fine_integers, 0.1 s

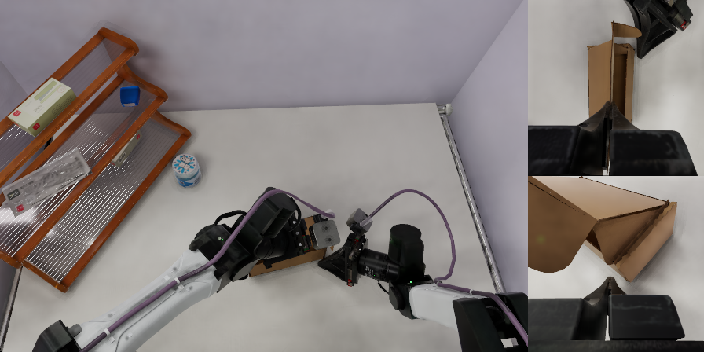R 289 -143 36, 41 84 -35, 73 -53 -43, 0. L 303 -54 153, 29 -61 -74, -96 -21 -20, 2. Camera 58 13 918, 46 -3 -89, -4 -100 1
28949,-14330,3591,-19622,-6562,-10035,0,30305,-5415,15322,20223,-17588,9568,153

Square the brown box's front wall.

28951,-14330,3593,-19621,-6563,-10038,0,30451,-5331,16800,20099,-17934,11213,0
